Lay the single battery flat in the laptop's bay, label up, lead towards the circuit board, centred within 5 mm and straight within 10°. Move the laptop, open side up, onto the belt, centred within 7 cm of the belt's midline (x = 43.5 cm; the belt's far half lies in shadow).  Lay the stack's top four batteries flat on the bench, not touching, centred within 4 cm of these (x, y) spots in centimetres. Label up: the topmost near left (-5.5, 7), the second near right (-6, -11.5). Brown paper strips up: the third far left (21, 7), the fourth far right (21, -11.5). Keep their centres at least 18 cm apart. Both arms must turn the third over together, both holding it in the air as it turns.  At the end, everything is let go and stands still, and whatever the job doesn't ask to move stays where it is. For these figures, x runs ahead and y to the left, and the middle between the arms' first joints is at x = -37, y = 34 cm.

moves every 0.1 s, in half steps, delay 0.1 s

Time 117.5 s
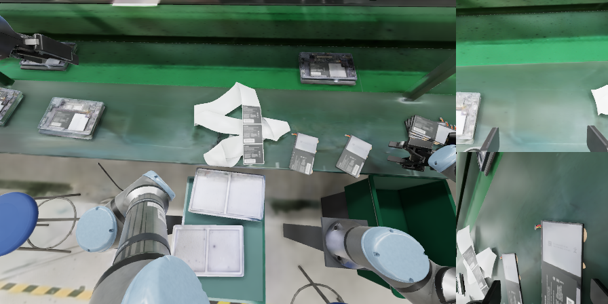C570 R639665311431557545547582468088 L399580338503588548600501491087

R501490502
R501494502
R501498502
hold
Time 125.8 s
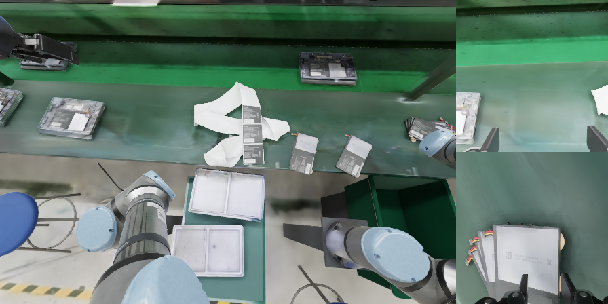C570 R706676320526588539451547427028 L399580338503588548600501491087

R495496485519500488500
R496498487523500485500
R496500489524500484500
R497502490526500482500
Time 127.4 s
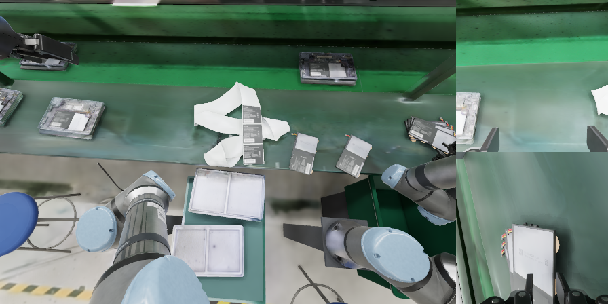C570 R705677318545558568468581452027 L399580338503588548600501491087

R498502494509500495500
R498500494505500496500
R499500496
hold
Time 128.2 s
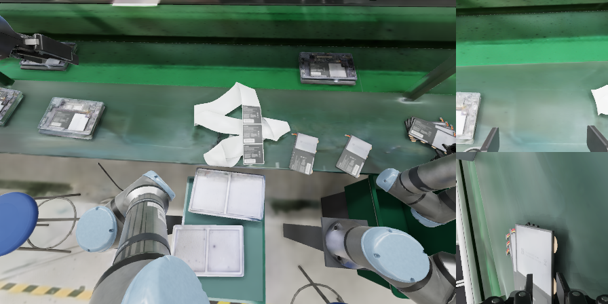C570 R705677317547554570470584455027 L399580338503588548600501491087

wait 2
R504506507
R509512514
R513518521
R514522525
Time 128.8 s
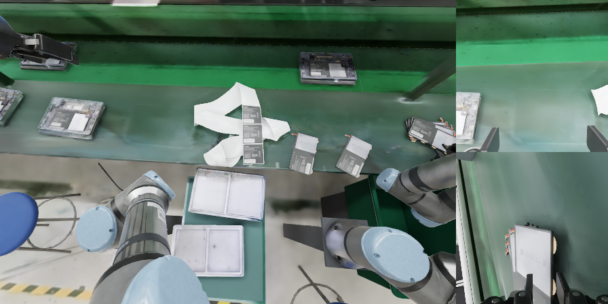C570 R705678317547554570470584455027 L399580338503588548600501491087

R515522527
R515522527
R515516527
R516510526
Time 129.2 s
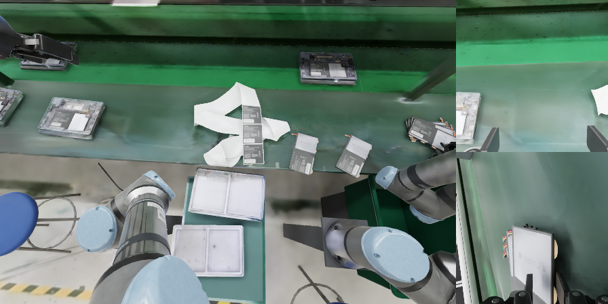C570 R707680320547554570470584455027 L399580338503588548600501491087

R513506521
R509504516
R505494511507502496474
R502486506514502491474
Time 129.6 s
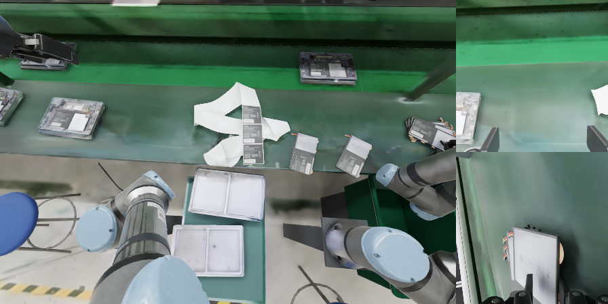C570 R708681322547554570470584455027 L399580338503588548600501491087

R502478506514500491474
R502476506510500493490
R502472508507500496487
R505470511504500499488
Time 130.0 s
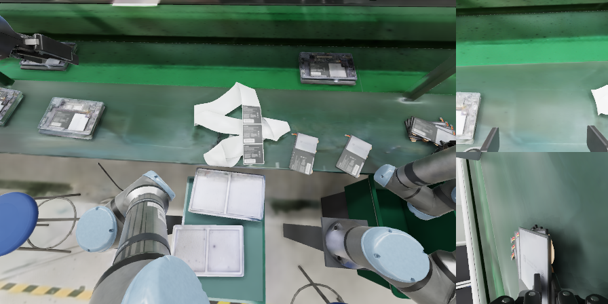C570 R709679323549549572473587459012 L399580338503588548600501491087

R506464513502500499489
R509464514500500500490
R509462516500500500491
R510462518500500500492
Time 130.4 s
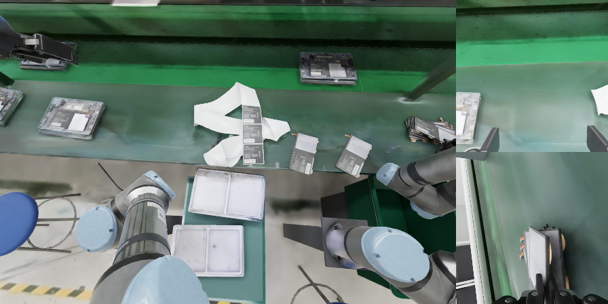C570 R710674324549549572473587460007 L399580338503588548600501491087

R509456514500500500493
R505450511500500500495
R502458508502500499495
R502468506502500499495
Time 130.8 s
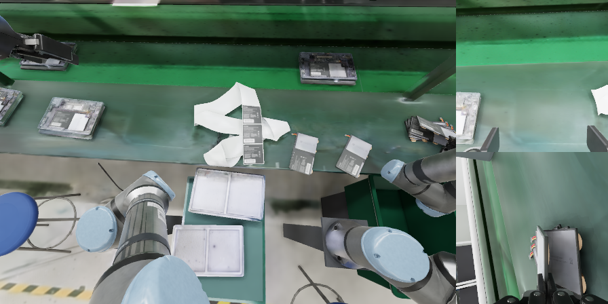C570 R711669326549549572473587459005 L399580338503588548600501491087

R499482504
R499490502
R499494502
R499496502
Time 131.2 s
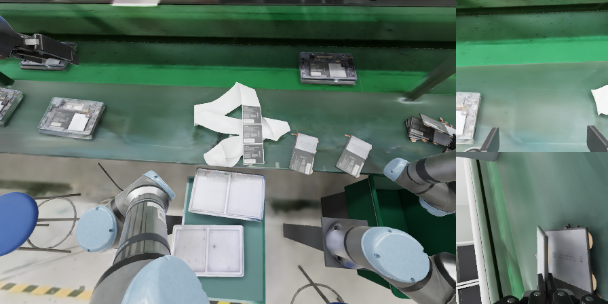C570 R711667326549548572473588460005 L399580338503588548600501491087

hold
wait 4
R495498506500498500495
R476492524502492499495
R447482554504484499495
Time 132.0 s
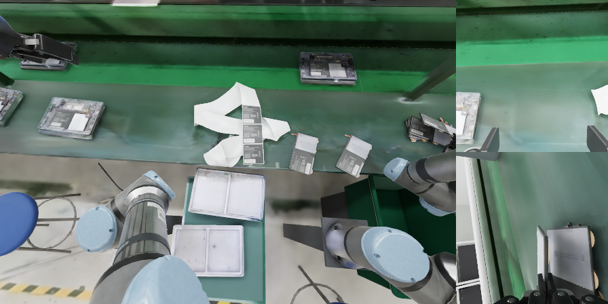C570 R710667326549548573473588460005 L399580338503588548600501491087

R408470589506474498495
R366456621507462496495
R319442648511452495495
R270430665513442496495
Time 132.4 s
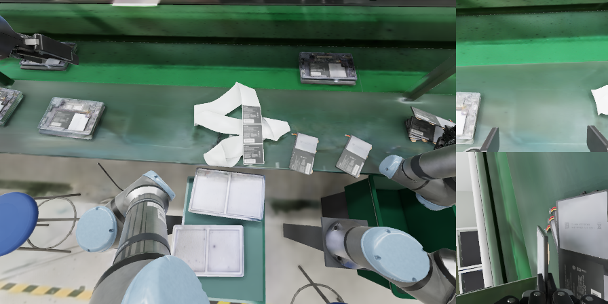C570 R698663338540546579479589459005 L399580338503588548600501491087

R310442630511452496495
R274434630511446496495
R237428625514440498495
R283440596512450498495
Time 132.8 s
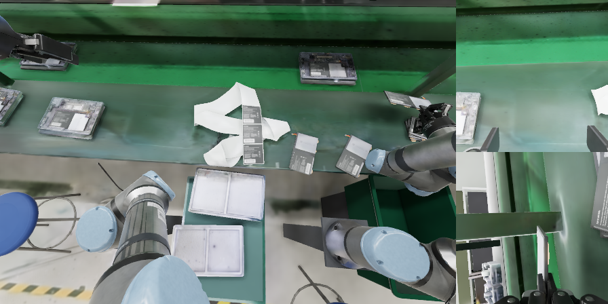C570 R672655355522541588489591460005 L399580338503588548600501491087

R236432594515442500495
R302448563510456499495
R248436559513446500495
R196426545515436502495
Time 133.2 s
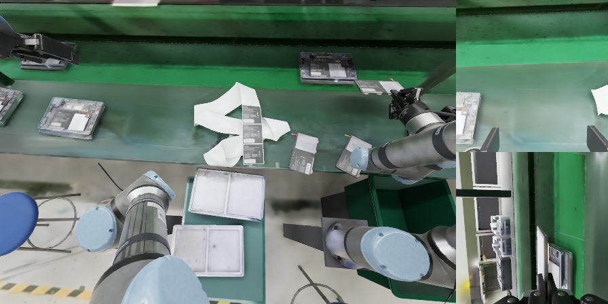C570 R644648366502536593498593464005 L399580338503588548600501491087

R246438532513446502495
R200428513516436504495
R280446501511452503495
R236436479514442504495
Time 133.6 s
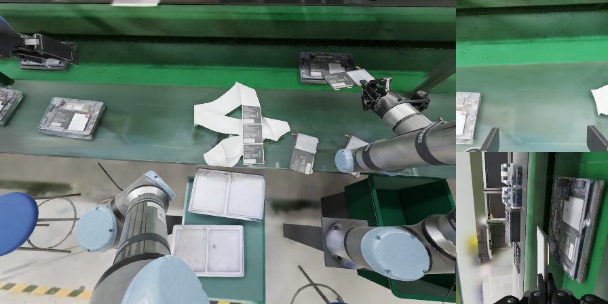C570 R610639370478531593506595470005 L399580338503588548600501491087

R301452478509456503495
R253440452512444505495
R217430424514436506495
R268442431512446505495
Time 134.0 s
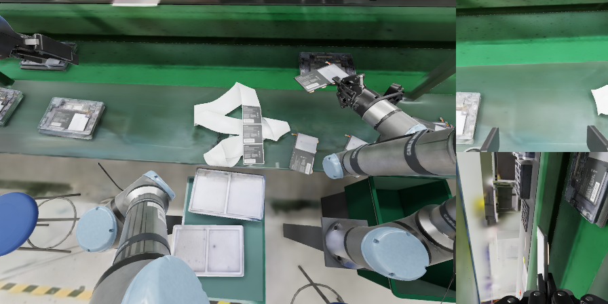C570 R581633367458526587510597476005 L399580338503588548600501491087

R246436402512440507495
R242432376513436509495
R298446395511448507495
R294444373511444507495
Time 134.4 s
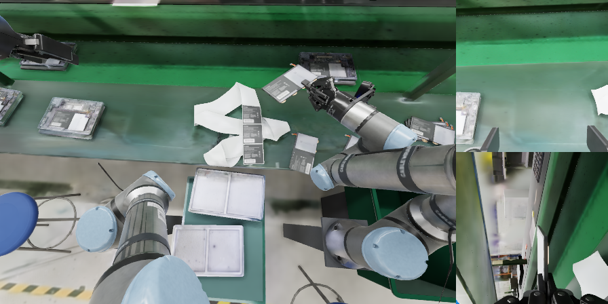C570 R550625355437520575512598484005 L399580338503588548600501491087

R302444358509444510495
R305442342509442510495
R318444336509444510495
R346450346507450508495
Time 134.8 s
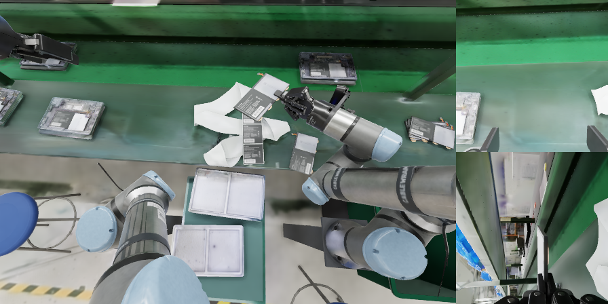C570 R527618338420515559512599491005 L399580338503588548600501491087

R378460368507458508495
R415470401504468505495
R446480435503480503495
R472488463501488502495
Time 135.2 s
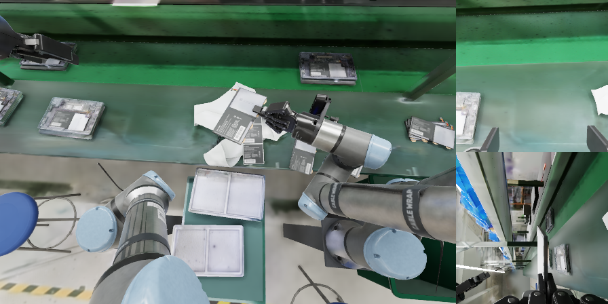C570 R513613323411511545510599495005 L399580338503588548600501491087

R486494481
R493498492
R496500495
hold
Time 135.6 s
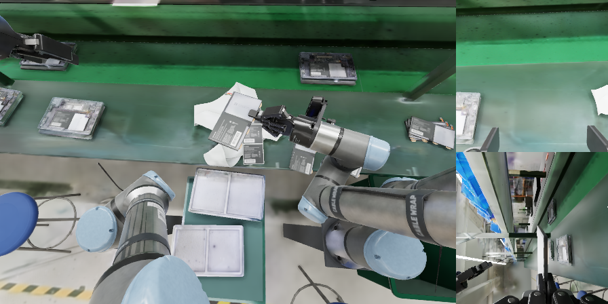C570 R511613321410510543509599496005 L399580338503588548600501491087

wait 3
L502502501499500498500
L507508502498498492500
L516520505493494485500
L530532508488490474500
